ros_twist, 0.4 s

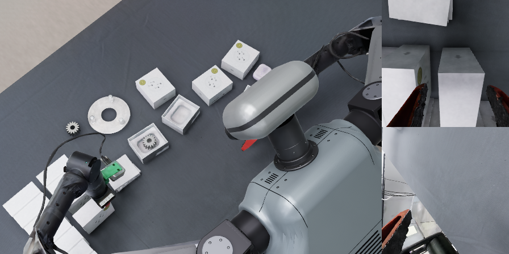R 229 -93 101, -4 79 -61, 33 -57 -76, 91. L 381 331 109, 0 1 -100, -100 -5 0, 54. Camera -81 399 1390, 32 -28 -90, -66 -75 0

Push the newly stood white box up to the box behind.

right_twist: {linear: {x: 0.000, y: 0.000, z: 0.000}, angular: {x: 0.00, y: 0.00, z: 0.00}}
right_gripper: {position: 0.092}
left_twist: {linear: {x: -0.022, y: 0.021, z: 0.024}, angular: {x: 0.01, y: -0.17, z: -0.01}}
left_gripper: {position: 0.053}
